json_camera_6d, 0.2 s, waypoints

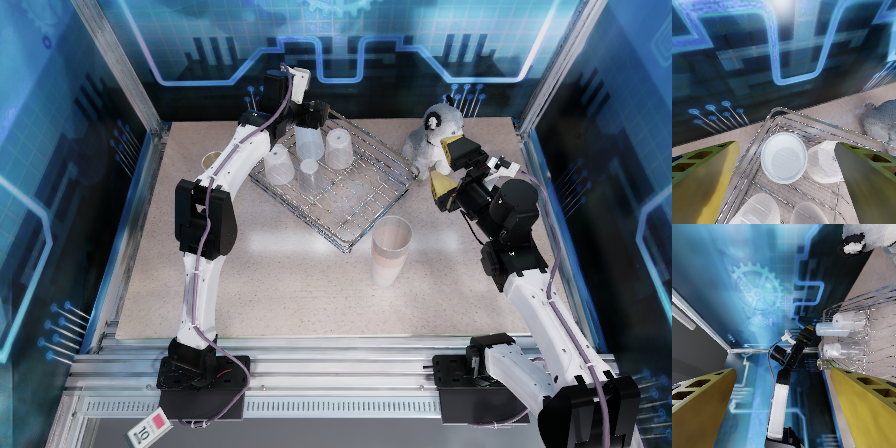R 203 -124 787, -49 -75 45, 1 51 86, 93. L -84 -306 1042, 29 -44 85, 95 27 -18, 92. Camera 961, -1 -51 -86
{"right": {"position": [0.203, -0.124, 0.787], "rotation": [0.873, -0.425, 0.239, 0.009, 0.506, 0.863], "gripper": 0.093}, "left": {"position": [-0.084, -0.306, 1.042], "rotation": [0.153, -0.858, -0.490, 0.946, 0.271, -0.178], "gripper": 0.092}}

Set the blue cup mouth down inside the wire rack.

{"right": {"position": [0.203, -0.124, 0.787], "rotation": [0.874, -0.423, 0.238, 0.010, 0.505, 0.863], "gripper": 0.093}, "left": {"position": [-0.083, -0.306, 1.045], "rotation": [0.153, -0.858, -0.490, 0.946, 0.271, -0.179], "gripper": 0.093}}
